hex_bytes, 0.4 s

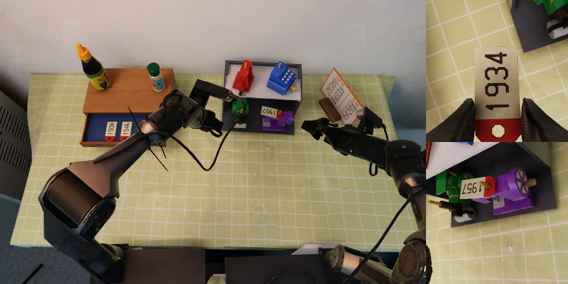R 275 691 334, -46 67 58, 78 62 -10, 95. L -39 702 378, 13 92 37, 92 2 -38, 29. Camera 861, -1 91 40, 100 1 0

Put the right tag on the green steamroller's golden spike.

8008008008008008000B0860A218B57D67DD88BFFF
